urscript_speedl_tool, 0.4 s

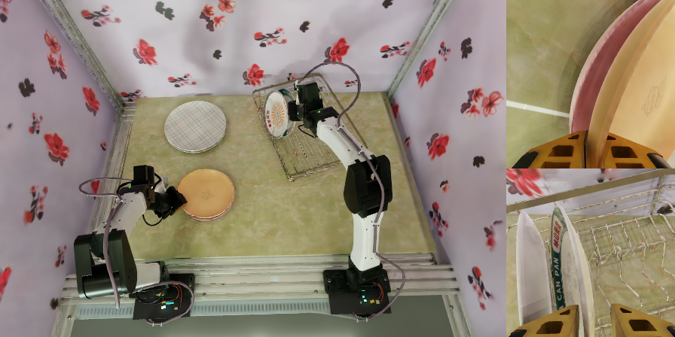R 144 815 679, -11 66 74, 99 5 11, 19. L -258 933 359, 41 87 26, 73 -48 48, 6. Camera 982, -1 88 47, 100 2 0

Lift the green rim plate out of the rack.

speedl(in_tool([0.001, 0.001, 0.000, 0.00, -0.01, 0.00]), a=5) # right
rq_move(201) # right
speedl(in_tool([0.000, 0.000, 0.000, 0.00, 0.00, 0.00]), a=5) # left
rq_move(255) # left
